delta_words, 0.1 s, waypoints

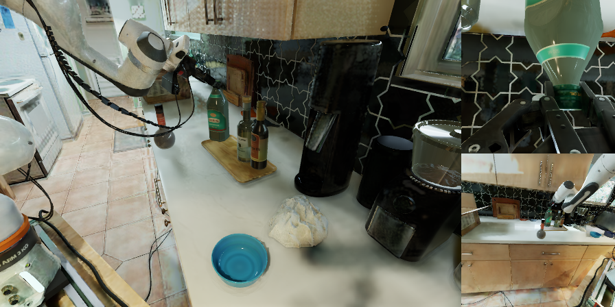R -61 203 885, 73 57 37, -46 1 89, 31. Camera 468, -1 50 87, 100 3 0

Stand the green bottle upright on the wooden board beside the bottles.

R right 19 down 2 near 14 ccw 2 close 31
